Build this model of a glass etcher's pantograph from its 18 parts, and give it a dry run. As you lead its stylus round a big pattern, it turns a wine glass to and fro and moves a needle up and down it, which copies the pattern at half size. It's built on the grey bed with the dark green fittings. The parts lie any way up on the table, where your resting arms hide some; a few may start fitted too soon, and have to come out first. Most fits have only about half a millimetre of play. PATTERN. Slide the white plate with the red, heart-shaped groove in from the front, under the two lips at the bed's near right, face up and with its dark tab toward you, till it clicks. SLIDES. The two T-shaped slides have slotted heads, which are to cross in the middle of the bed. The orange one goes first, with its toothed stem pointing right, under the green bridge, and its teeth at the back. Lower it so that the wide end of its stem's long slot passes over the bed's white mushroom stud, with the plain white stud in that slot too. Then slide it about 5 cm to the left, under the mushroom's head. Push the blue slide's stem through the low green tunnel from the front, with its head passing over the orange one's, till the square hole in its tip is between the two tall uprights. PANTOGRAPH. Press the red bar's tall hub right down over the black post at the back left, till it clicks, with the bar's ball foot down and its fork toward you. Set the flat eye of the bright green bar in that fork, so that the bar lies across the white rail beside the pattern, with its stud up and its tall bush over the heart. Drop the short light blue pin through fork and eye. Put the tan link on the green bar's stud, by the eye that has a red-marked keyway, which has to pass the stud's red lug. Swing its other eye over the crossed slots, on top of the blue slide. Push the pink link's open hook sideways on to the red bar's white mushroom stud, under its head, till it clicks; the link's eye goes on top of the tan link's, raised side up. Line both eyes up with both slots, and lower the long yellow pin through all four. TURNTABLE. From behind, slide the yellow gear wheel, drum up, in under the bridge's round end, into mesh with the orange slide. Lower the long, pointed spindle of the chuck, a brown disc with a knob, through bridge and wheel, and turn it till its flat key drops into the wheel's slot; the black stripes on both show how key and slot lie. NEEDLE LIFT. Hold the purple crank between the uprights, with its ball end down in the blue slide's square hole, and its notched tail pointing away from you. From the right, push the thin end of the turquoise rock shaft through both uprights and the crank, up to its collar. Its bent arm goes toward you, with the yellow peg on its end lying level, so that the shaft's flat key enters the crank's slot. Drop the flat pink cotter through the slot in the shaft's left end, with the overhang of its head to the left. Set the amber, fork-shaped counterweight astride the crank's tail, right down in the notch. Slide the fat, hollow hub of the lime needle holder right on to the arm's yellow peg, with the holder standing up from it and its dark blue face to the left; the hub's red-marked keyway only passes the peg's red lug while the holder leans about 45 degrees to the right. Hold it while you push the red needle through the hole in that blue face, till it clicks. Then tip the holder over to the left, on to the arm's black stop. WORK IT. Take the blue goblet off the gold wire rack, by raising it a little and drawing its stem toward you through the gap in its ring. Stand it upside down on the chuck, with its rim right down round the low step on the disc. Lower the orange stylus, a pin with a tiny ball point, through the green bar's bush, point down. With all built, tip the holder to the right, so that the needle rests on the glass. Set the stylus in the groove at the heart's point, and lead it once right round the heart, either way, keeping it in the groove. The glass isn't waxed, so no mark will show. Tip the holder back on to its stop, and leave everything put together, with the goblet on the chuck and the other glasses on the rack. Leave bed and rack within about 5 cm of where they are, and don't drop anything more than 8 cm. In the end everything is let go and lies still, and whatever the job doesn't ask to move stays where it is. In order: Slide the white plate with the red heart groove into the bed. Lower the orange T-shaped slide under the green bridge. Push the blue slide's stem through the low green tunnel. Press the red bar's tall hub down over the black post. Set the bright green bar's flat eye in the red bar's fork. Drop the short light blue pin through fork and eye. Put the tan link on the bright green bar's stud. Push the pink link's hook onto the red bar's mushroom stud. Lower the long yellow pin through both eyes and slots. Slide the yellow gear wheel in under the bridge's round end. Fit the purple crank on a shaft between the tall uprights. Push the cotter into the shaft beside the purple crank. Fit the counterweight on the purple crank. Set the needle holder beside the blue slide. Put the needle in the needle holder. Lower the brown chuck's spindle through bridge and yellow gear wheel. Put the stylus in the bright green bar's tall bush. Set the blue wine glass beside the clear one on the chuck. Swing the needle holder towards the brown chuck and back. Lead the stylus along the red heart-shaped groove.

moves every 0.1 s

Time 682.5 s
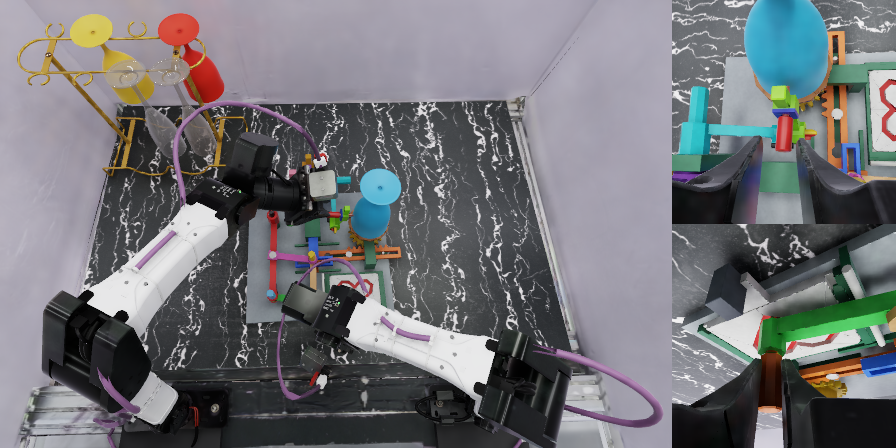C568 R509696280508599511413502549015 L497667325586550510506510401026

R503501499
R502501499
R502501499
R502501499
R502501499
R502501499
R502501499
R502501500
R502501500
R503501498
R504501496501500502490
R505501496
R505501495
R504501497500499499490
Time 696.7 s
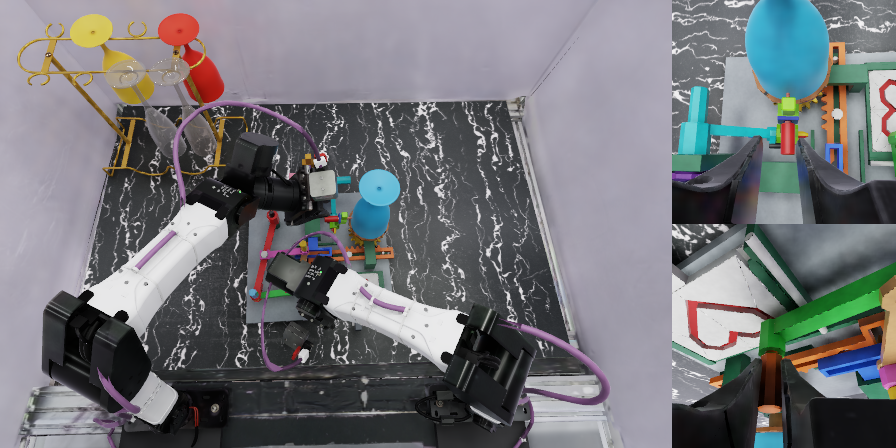C568 R500696290504600509412499548015 L497667325586550510506510401026

R511499509
R512499509501501498490
R514500509502501498490
R516500508502501497490
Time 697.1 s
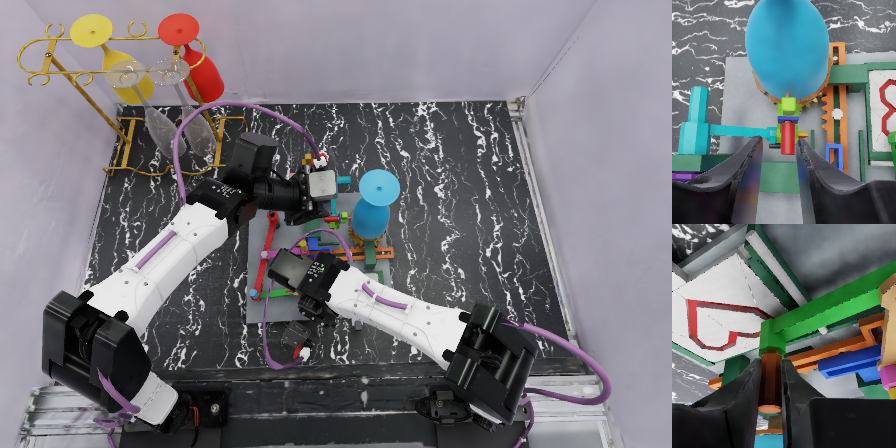C568 R500696291502600507412499548015 L497667325586550510506510401026

R517500508503501497490
R519500508503501496490
R521500507504501496490
R522500506504502496490
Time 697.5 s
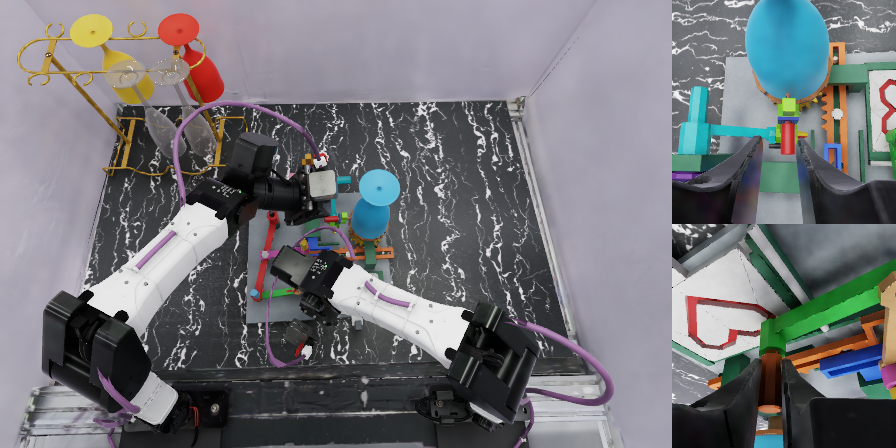C568 R501695291502600506412498547015 L497667325586550510506510401026

R522500505503502496490
R523501504503503495490
R523501501502503495490
R524501499502503495490
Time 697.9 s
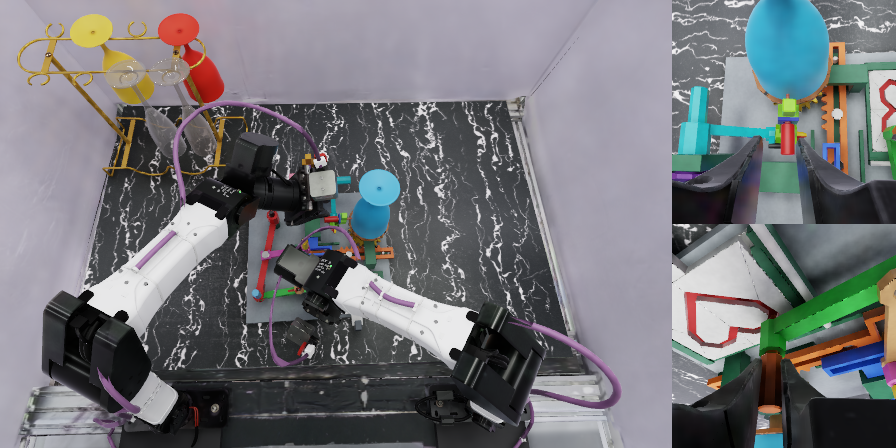C568 R502696292501600507412497547015 L497667325586550510506510401026

R525501497502503495490
R526501496501503494490
R527501495501503494490
R527501494500503493490
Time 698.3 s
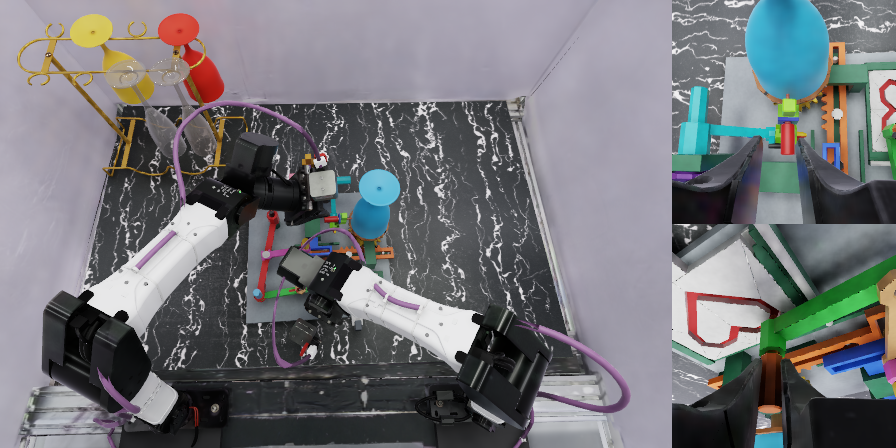C568 R502696292499600509412495547015 L497667325586550510506510401026

R528501492500503493490
R528501492500503493490
R529501490499503493490
R530501489499503493490
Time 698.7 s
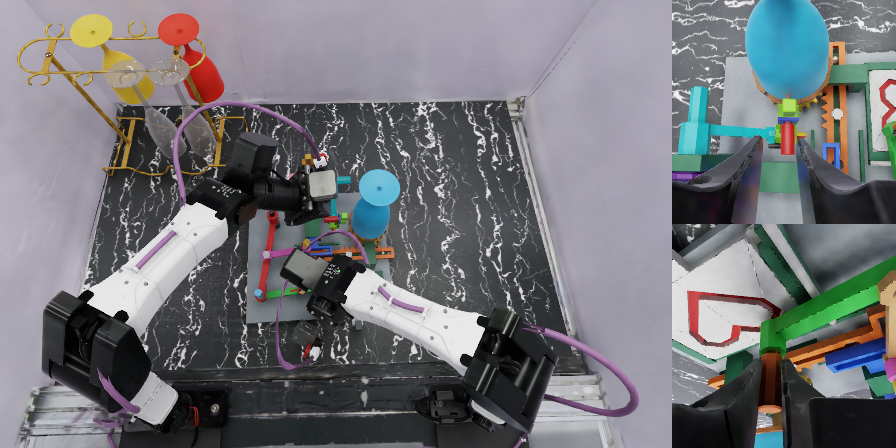C568 R503696292498599510411494546015 L497667325586550510506510401026

R529501490498503492490
R529501490498504492490
R529501490498504491490
R529500490498505491490
R529501490498505491490
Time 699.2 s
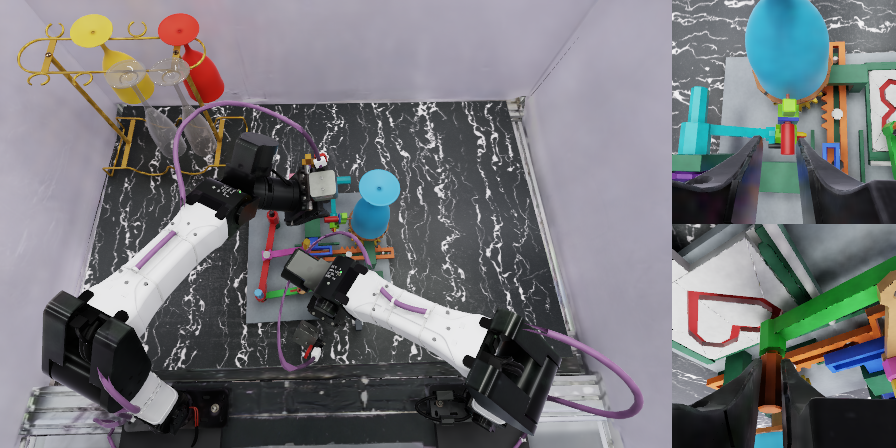C568 R503696292497599511411493545015 L497667325586550510506510401026

R529501490498505491490
R528501490498504491490
R528501490497504491490
R528501490497505490490
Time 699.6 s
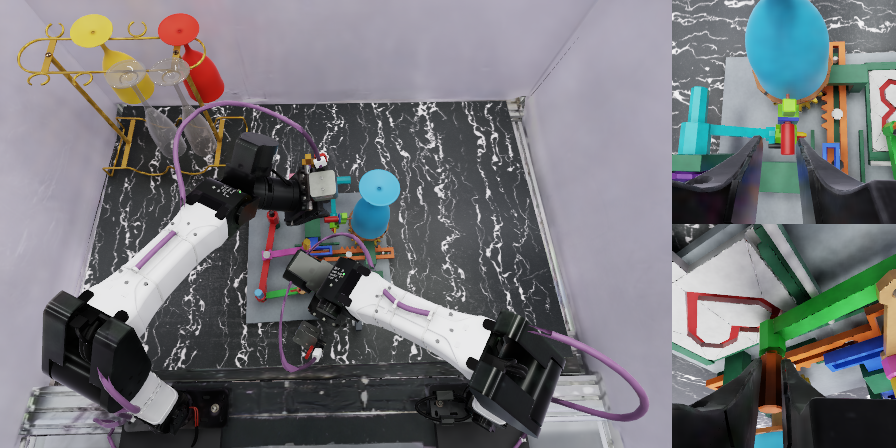C568 R503696292496599512411491545015 L497667325586550510506510401026

R528501490497505490490
R528500490497505490490
R528501490497505490490
R528500490496505490490
R528500490496505490490
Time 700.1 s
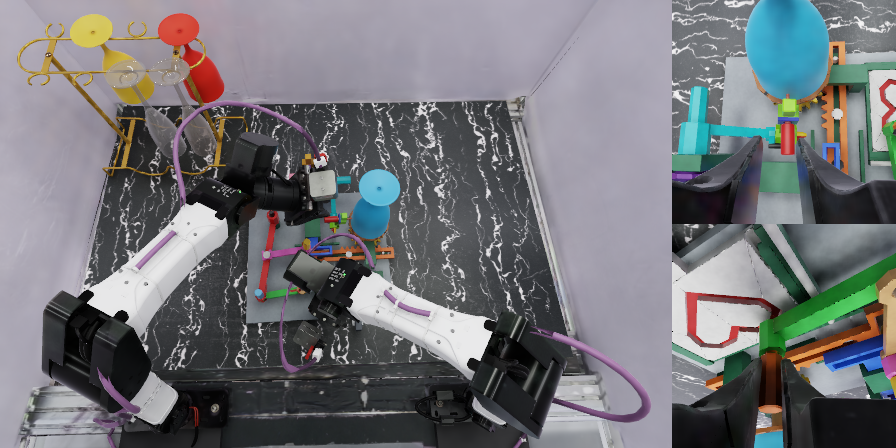C568 R503696292495599512411490545015 L497667325586550510506510401026

R527500490496505490490
R528501490496505490490
R500500500500500500490
hold
hold
hold
hold
R500500500
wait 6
R503500499500501498490
R506500499499502496490
R506500499499502495490
R507499500499503494490
R507499500499503493490
R507499501500503493490
R506499501500503493490
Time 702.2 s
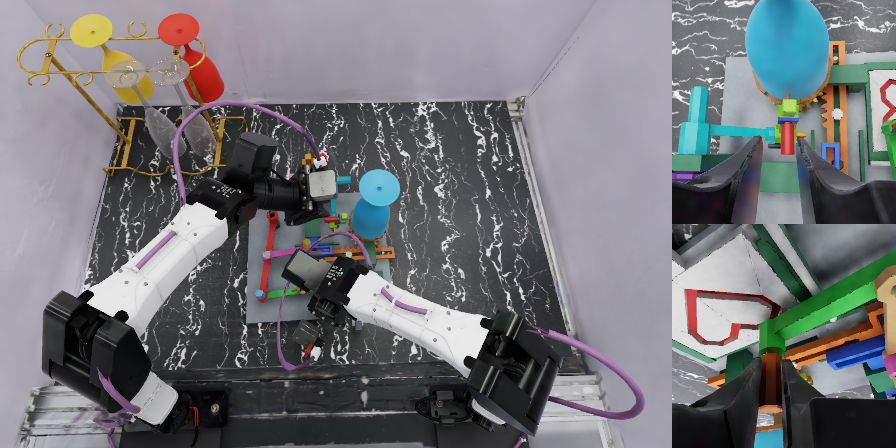C568 R504696292498599512412493547015 L497667325586550510506510401026

R506499501500502493490
R502499503500502494490
R497500504500501495490
R495500505500500496490
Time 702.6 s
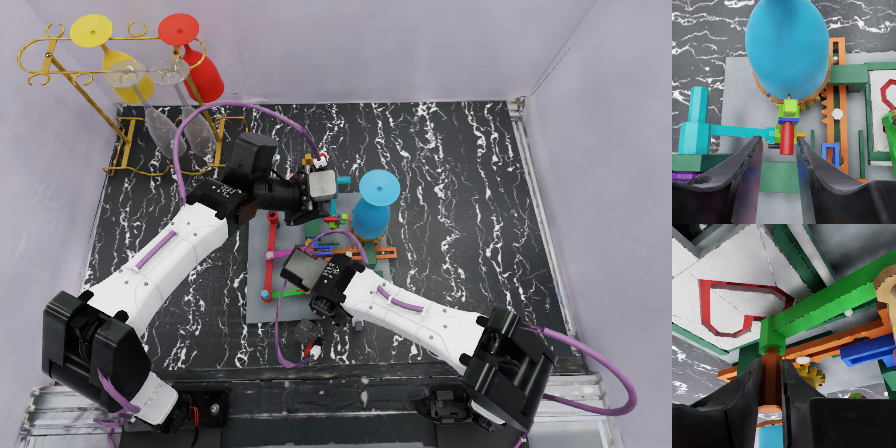C568 R506695292504599511413498550015 L497667325586550510506510401026

R494500505
R493500506
R492500506
R492500506
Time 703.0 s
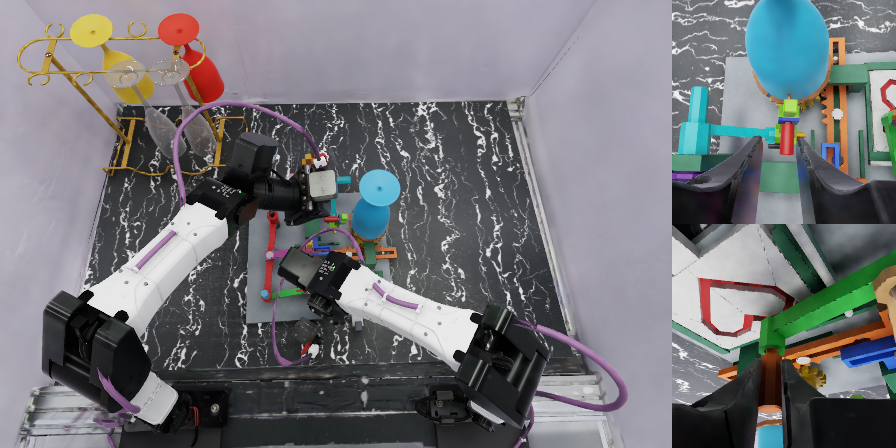C568 R506695292506599510414500550015 L497667325586550510506510401026

R492500506
R492500506
R492500505
R493500505
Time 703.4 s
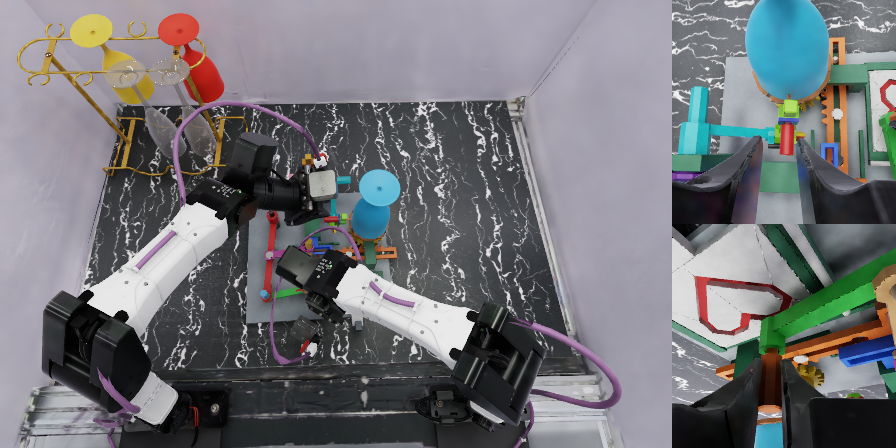C568 R505695293507599511414500550015 L497667325586550510506510401026

R494501503
R495501502
R496501502
R497501502
R498501502
R498501502
R498501502
R498501502
R498501502
R498501502
R498501502
R498501502
R498501502
R498501500500499502490
R498502497500499504490
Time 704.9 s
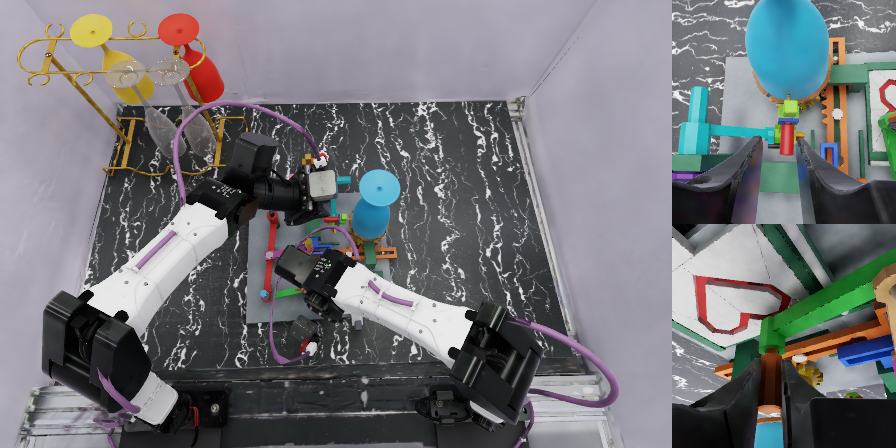C568 R505695293507599511413501550015 L497667325586550510506510401026

R496502497500499504490
R495502497500499504490
R494501498499499503490
R493500498499499503490
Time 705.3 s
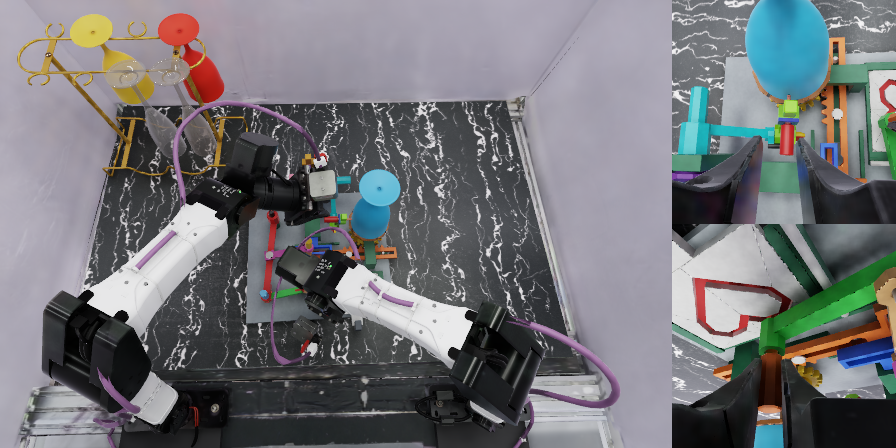C568 R505695293507599511413500550015 L497667325586550510506510401026

R491500498499499503490
R489500499500499504490
R489500499500499504490
R489500499499499504490
R489500499499499504490
R489500499499499504490
R489500499499499504490
R489500499499499504490
R490500499499499504490
R490500499499500504490
R491500499499500504490
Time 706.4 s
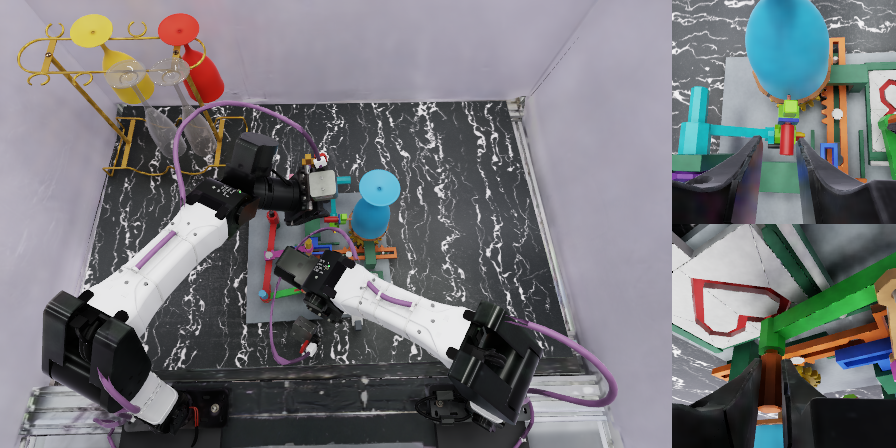C568 R504695293507599511413501549015 L497667325586550510506510401026

R491500499500500504490
R493500499500500503490
R495499499
R499499499
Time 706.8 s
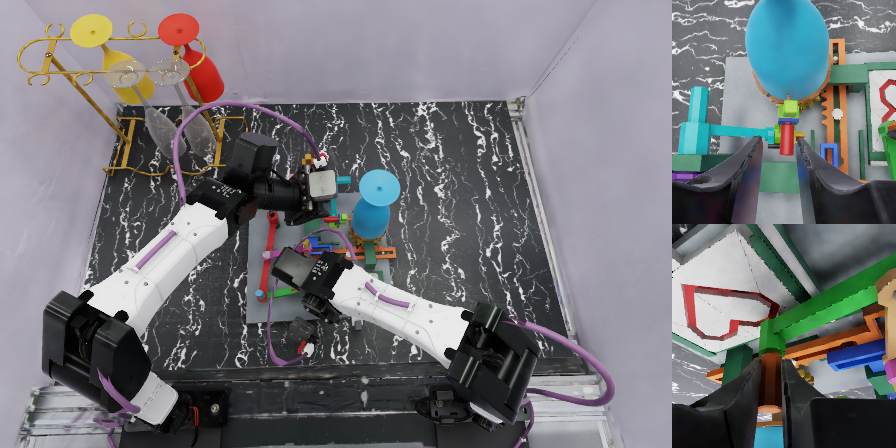C568 R503696293505599511413499549015 L497667325586550510506510401026

R499499499
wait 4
R500499497
R500500494499502501490
R498500493
R497500492
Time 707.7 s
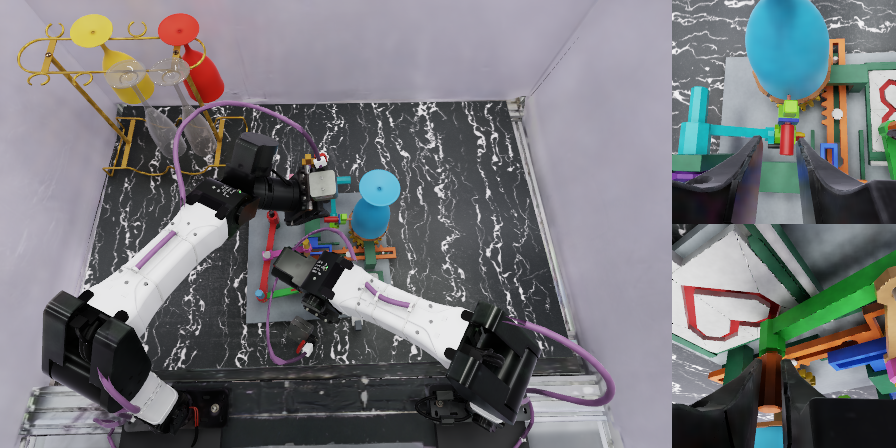C568 R503696293505599512413498550015 L497667325586550510506510401026

R496500490
R495500489
R494500489
R493500490498498500490
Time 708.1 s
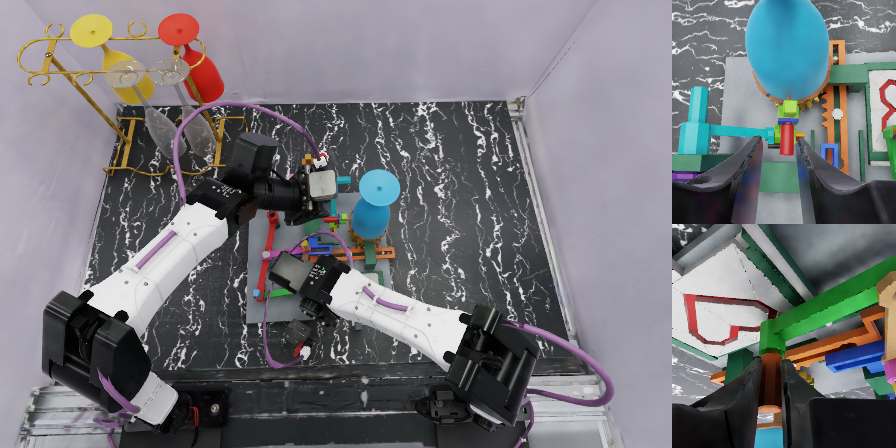C568 R501696292504599512413498550015 L497667325586550510506510401026

R495500492
R496500493
R497500494
R497499494
R497500494
R497500494
